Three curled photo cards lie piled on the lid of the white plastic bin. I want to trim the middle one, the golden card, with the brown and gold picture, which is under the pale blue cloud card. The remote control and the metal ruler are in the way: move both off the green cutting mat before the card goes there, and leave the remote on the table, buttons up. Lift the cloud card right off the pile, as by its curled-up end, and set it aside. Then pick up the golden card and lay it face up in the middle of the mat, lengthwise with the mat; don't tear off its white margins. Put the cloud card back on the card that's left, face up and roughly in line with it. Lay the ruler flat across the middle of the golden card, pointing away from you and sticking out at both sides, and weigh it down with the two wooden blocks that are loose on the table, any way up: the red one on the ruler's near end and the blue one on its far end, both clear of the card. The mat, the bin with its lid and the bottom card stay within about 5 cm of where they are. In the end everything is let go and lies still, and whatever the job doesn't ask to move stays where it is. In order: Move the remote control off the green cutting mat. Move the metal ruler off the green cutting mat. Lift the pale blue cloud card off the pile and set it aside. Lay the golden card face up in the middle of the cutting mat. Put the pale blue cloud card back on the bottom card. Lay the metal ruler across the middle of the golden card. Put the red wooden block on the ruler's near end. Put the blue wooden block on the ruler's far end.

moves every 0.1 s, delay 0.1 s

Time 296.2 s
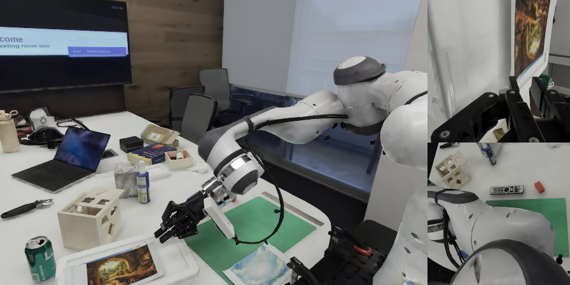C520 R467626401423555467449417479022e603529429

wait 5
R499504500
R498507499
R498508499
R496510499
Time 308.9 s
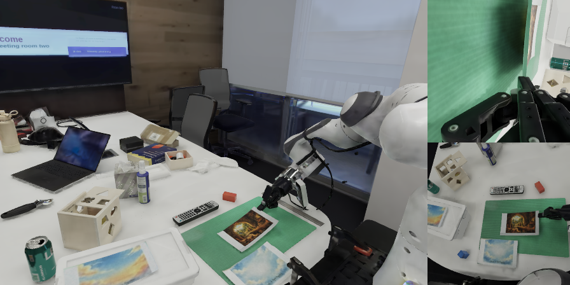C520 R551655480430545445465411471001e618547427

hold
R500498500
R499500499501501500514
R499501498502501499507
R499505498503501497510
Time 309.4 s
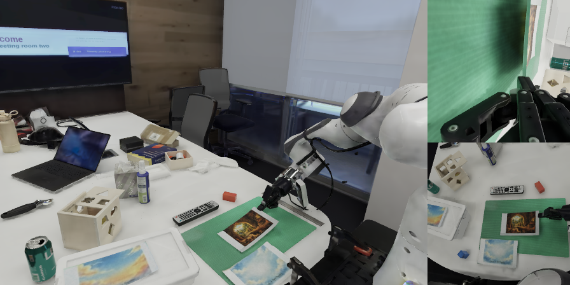C520 R551655480430545445466411471011e618547427

R499509498504501495500
R500510498504501494508
R501509497504500494500
R505505500504499494500e496480504
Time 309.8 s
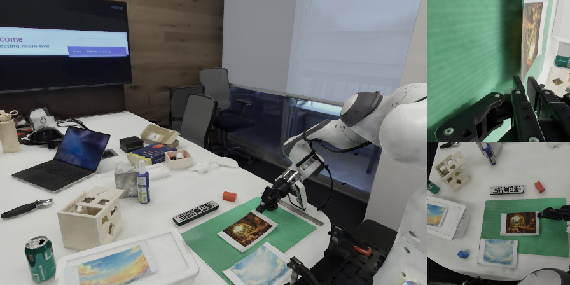C520 R551658480429548448463412470015e618547427

R509502502505498494500e496480504
R513499507504499494500
R516496510504499494500
R516482498503499495500
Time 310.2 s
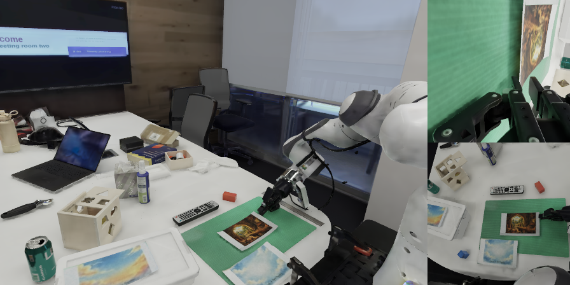C520 R553659481431551448461414467016e618545427

R516469484502499496500
R513468467501499497500
R512473453500499497500
R510480448
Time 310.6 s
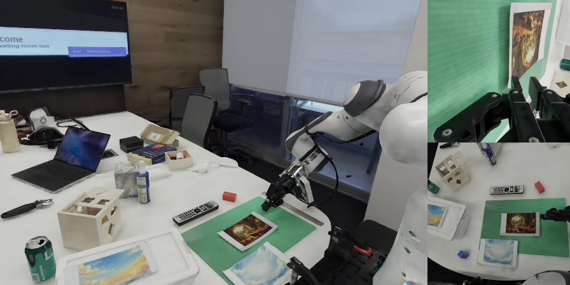C520 R557653480432552448460415466016e621537428

R509486443
R507490440500499497500
R506490441501498497500e510450492
R505493441501498497500e507454492
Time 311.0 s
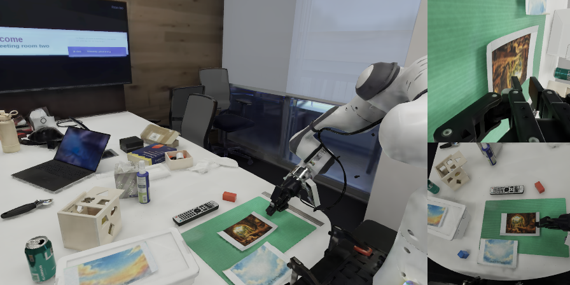C520 R559650465433551446460414468016e626525426

R504494444501499497500
R503496448501499497500
R503495461502499497500
R502498468502499497506
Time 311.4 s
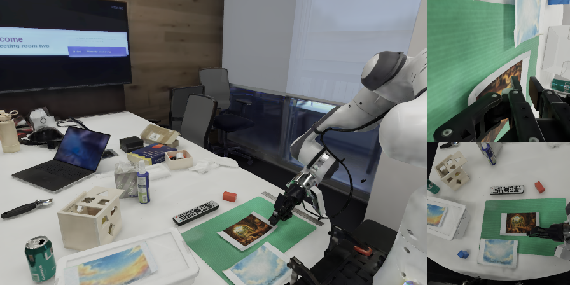C520 R559651451434550445461414469016e628518425

R500500473503500498506
R499501476503500498505
R499501478503500498500
R500501481503500498500
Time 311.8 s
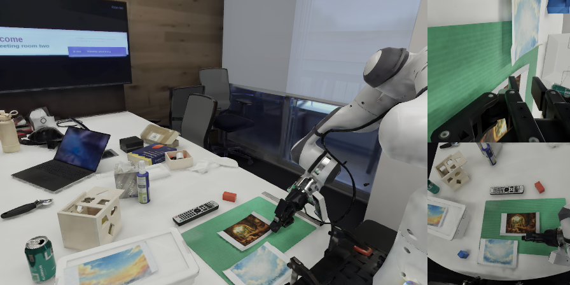C520 R558652446434551444460414468022e628517425

R500499483503500498500
R500499485503500498500
R500498486502500498500
R500498486502500498500
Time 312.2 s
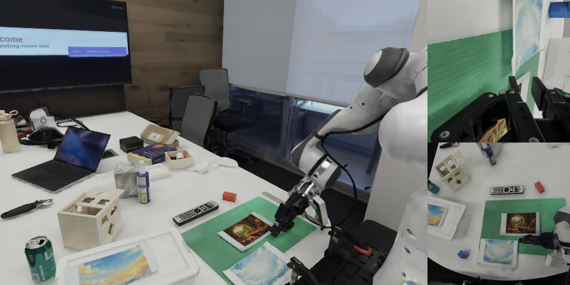C520 R557654442434551444460414468022e628517425

R500498488503500498500
R501497491503500498500
R502496493503500498500
R502495495503500498500
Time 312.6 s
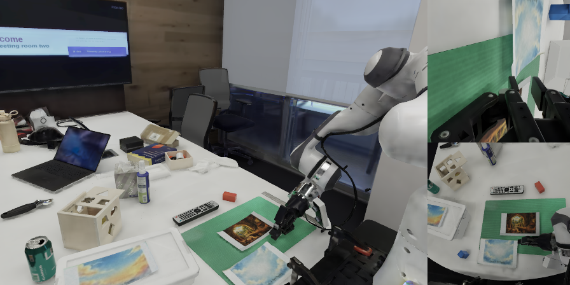C520 R557655440434551444460414469022e629516425

R502495495503500498500
R502495495503500498500
R501495494
R500495495
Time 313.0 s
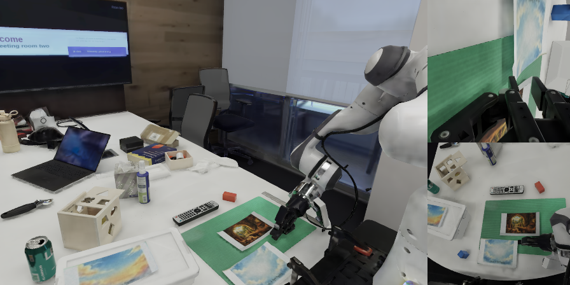C520 R558655440435553445459415467022e629515424

R498496497
R498498499
R498500500
R498502501
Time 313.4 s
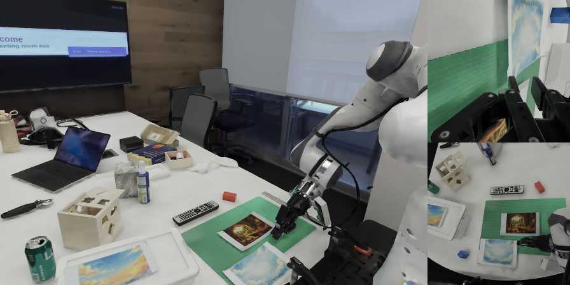C520 R558653438436554446458416466022e629513424

R499502501
R499502502
R499502501
R499502501
R499502501
R499502501
R499502501
R499502501
R499502501
R499502502
R499502502
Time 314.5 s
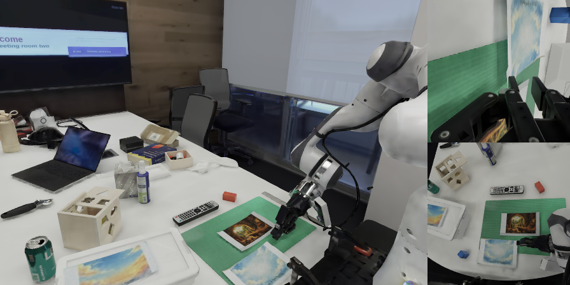C520 R558653438435554446458416466022e629513424

R500501502
hold
hold
hold
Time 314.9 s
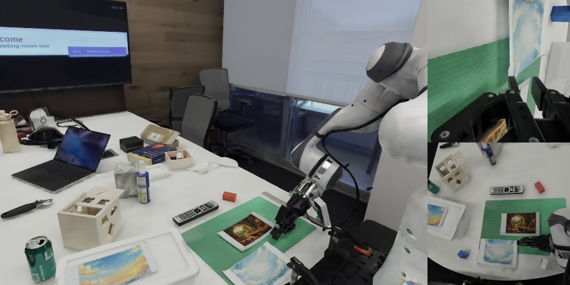C520 R558654439435554446458416466022e629513424

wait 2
R501501497
R502503495
R502504494
R504505492
R505506491
R505507491
R506507490
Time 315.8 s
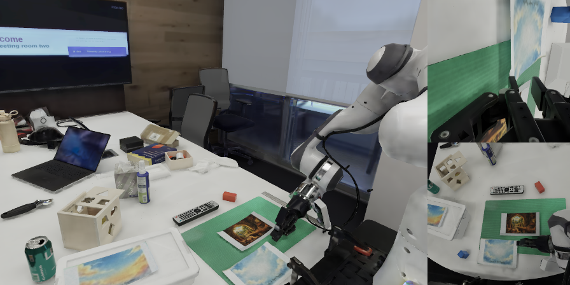C520 R558655438434553446459415467022e630515424

R507508488
R507507488
R507507488
R507507488
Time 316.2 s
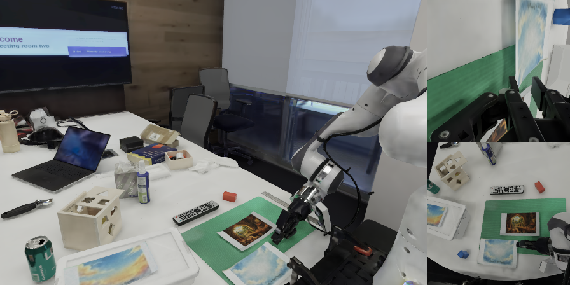C520 R558657436434552446459415467022e630516424

R506505490
R506506491
R506506491
R506507492
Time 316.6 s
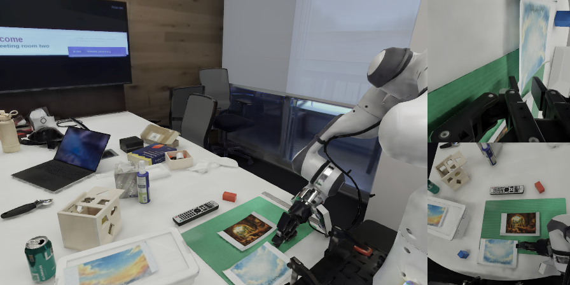C520 R558658435434552446459415467022e630517424

R506508492
R505509493
R505509495
R505509496
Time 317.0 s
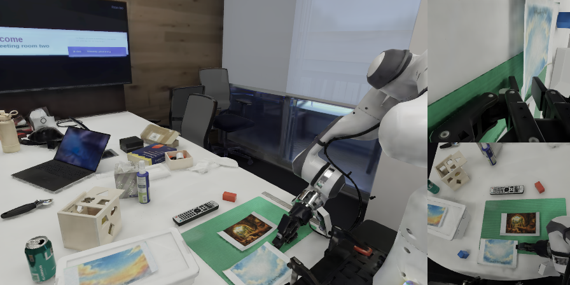C520 R559659434434552446459415467022e631518424

R500500500500500500500
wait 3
R499500495
R497500491500499499500
R494500488
R491500486
R490500486
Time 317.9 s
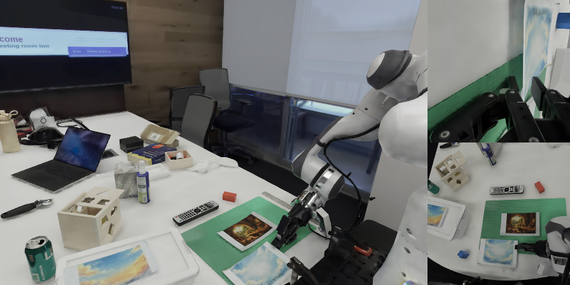C520 R558660433434552446460415467022e631518424

R490500486
R493499489
R495497491499500500500
R498495493497500502495
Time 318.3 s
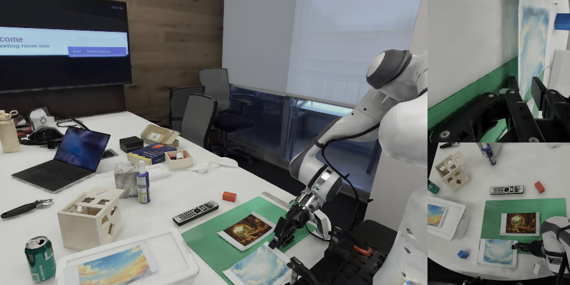C520 R555659430434552446460414467022e630518424

R499493494496500504495
R500490494493499507489
R500488496491500510493
R501488499492500510487
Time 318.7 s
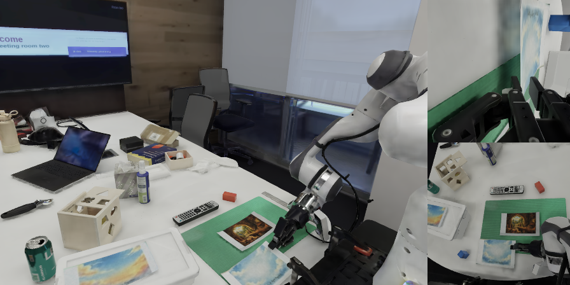C520 R554657429432546443464411471010e631519424

R502490500493500509493
R501489499494500507490
R500487499496499505500
R500470498497499503500
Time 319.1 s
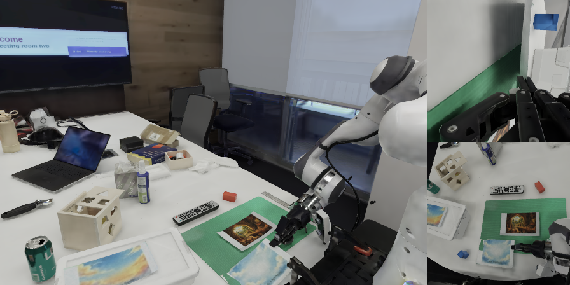C520 R554655429429538441470408476003e634521424

R500453498
R501434497
R504420494
R506435490498498498497
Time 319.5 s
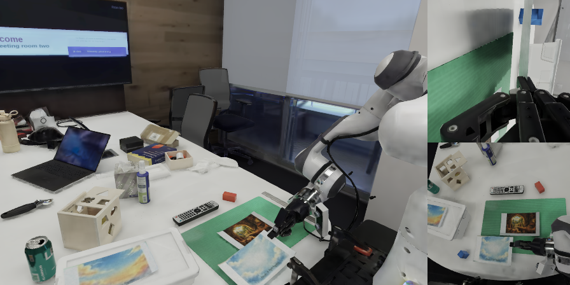C520 R552643431426535442475406476003e635516422

R508456487497498496497
R507476485497499496497
R505487486496500497497
R503492488496500497497
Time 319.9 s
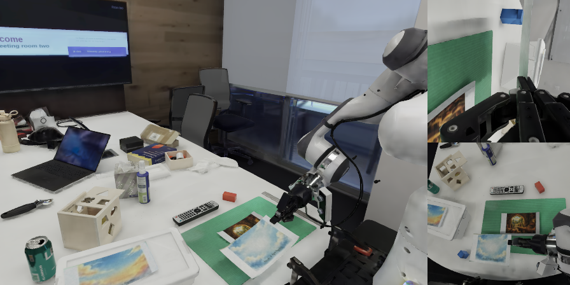C520 R553634431428536441474407474003e635506419

R504493490496500498497
R504493493497500498497
R504494496e494490499
R504495499
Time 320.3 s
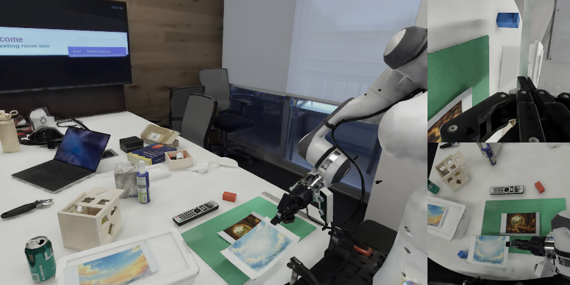C520 R553633428428535441473406477002e635505419

R503497500
hold
R498502499
R497503499
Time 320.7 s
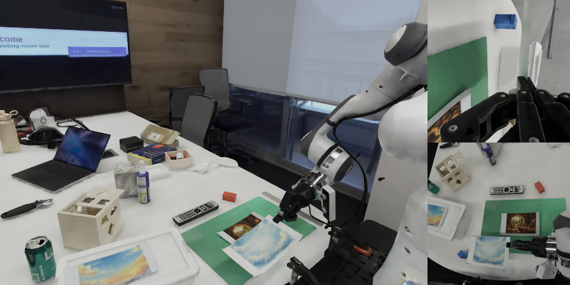C520 R555631428428535441472407478002e635503418

R498503499
R499502501
R500502502
R501501503
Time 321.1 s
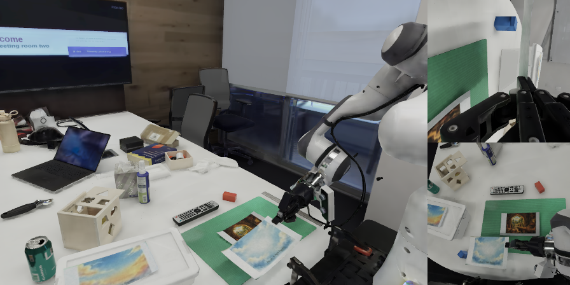C520 R554632427429536440472407478002e633503419

R501501503
R500501503
R500500503
R499500502
hold
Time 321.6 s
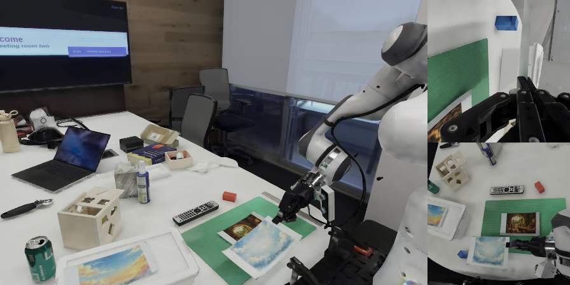C520 R554632428429536440471407478002e633503419

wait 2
R490481497
R481462494
R469451489
R464447484501500498498
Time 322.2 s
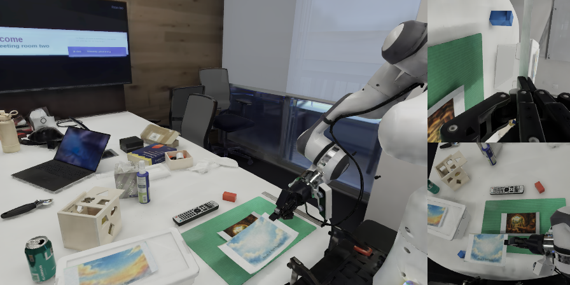C520 R548626429427534441475406478002e632500418

R462459479500501496498
R462473478500502494498
R466488479500502493498
R464497479500502493498
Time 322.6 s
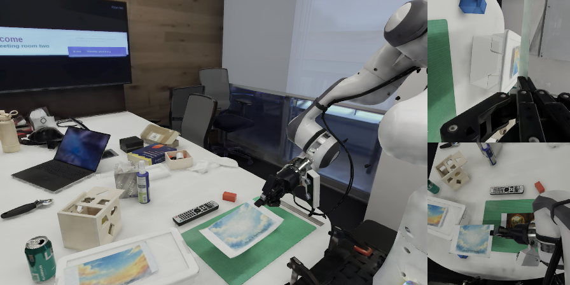C520 R535614425426533441476406478002e629492416

R462501480500503494498
R460503481500503494498
R458503482500503494498e477495503
R456504483500503495498e476498505
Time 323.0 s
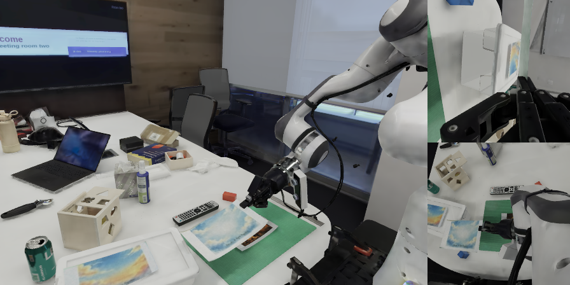C520 R523613420425534443474406478002e624491416

R456504483501503495498
R455504483501503495498
R455505483501503496498
R456505483501503496498
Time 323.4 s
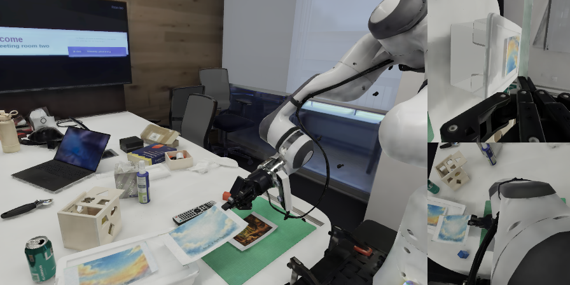C520 R511612416424536445471407479002e618491418

R456506484501503497498
R455505484500503497498
R455505485500503497498
R453505487501503498498
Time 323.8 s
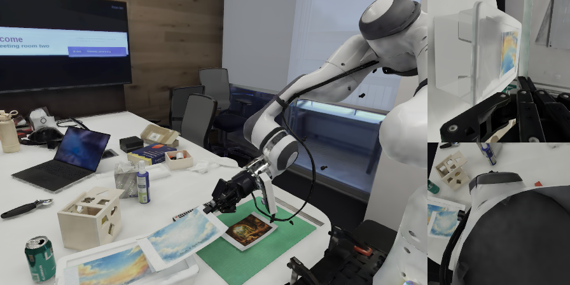C520 R496612410424537447469407479002e611493420

R452506489501504498498
R452506490501504498498
R451508490501503499498
R450510490501503499498
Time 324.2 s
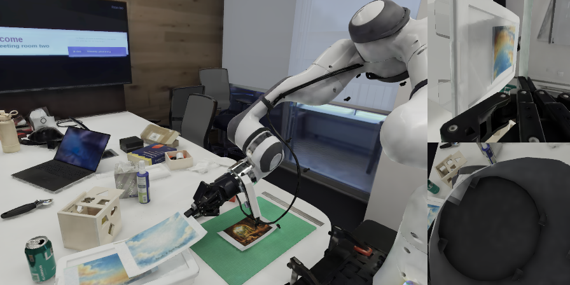C520 R483612406423538448468408480002e604497422

R451512491501503499498
R451514491
R453515491
R464514495
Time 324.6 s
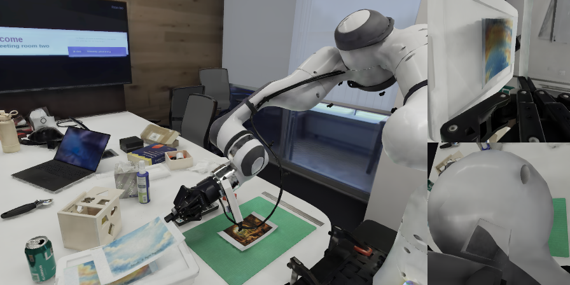C520 R469614402423539449467408480002e596503424

R468513497e476520503
R472512499e479517502
R475512499
R478512499
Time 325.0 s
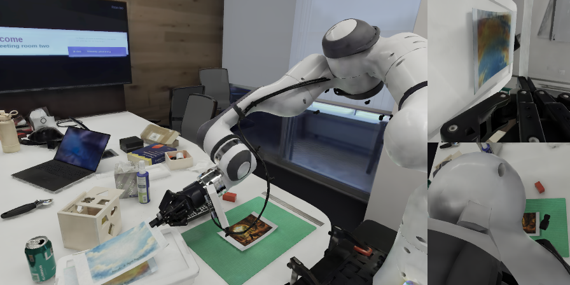C520 R461616400422538449468407480002e590507424

R484512499
R489514501
R494516503
R497517504
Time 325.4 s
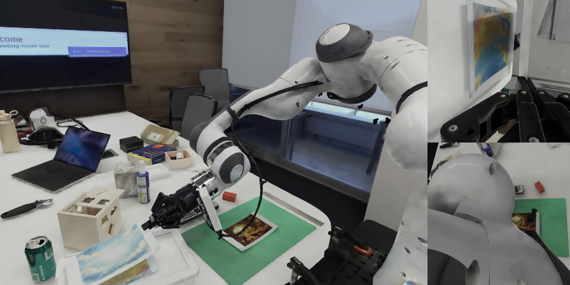C520 R457617399422538449468407480002e587510425

R498517503
R498517502
R497517501
R497515501
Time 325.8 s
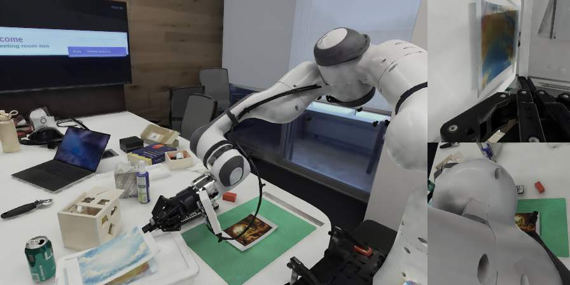C520 R458620399422537450468407481002e587512425

R497512501
R498510501
R498508501
R498506501
